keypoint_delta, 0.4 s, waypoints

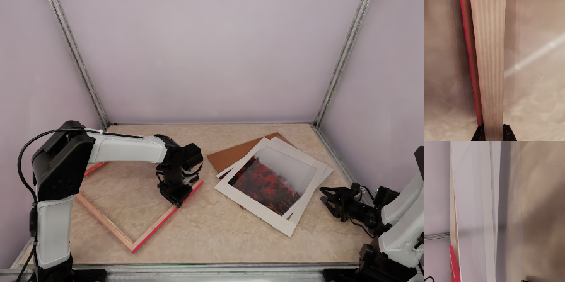R 402 623 445, -49 35 80, 26 93 -25, 39. L -126 620 410, -2 100 -4, 81 -1 -59, 14. Camera 649, 0 64 77, 100 1 0

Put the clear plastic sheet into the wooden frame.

R501489502504513496497485505 L470486472490499501523500495
